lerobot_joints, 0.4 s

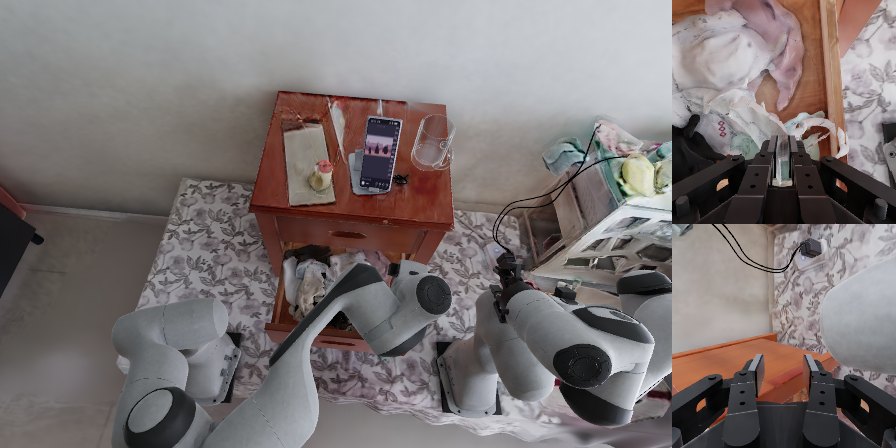R joints 104 -95 13 -160 -33 57 133, 115 -348 338, 67 -4 -75, -74 4 -67, 35. L joints 15 -57 -80 -116 -43 100 -86, 89 -119 190, 22 10 -97, -15 -98 -14, 9. Camera -192 24 1133, 48 0 -88, 4 -100 2
{"right_j1.pos": 103.6, "right_j2.pos": -95.4, "right_j3.pos": 13.1, "right_j4.pos": -160.0, "right_j5.pos": -32.8, "right_j6.pos": 57.3, "right_j7.pos": 133.0, "right_grip.pos": 42, "left_j1.pos": 14.7, "left_j2.pos": -56.9, "left_j3.pos": -79.9, "left_j4.pos": -116.1, "left_j5.pos": -42.5, "left_j6.pos": 99.8, "left_j7.pos": -85.7, "left_grip.pos": 11}

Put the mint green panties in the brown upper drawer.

{"right_j1.pos": 103.6, "right_j2.pos": -95.4, "right_j3.pos": 13.1, "right_j4.pos": -160.0, "right_j5.pos": -32.8, "right_j6.pos": 57.3, "right_j7.pos": 133.0, "right_grip.pos": 42, "left_j1.pos": 17.6, "left_j2.pos": -56.6, "left_j3.pos": -81.6, "left_j4.pos": -116.2, "left_j5.pos": -42.2, "left_j6.pos": 101.9, "left_j7.pos": -83.0, "left_grip.pos": 0}
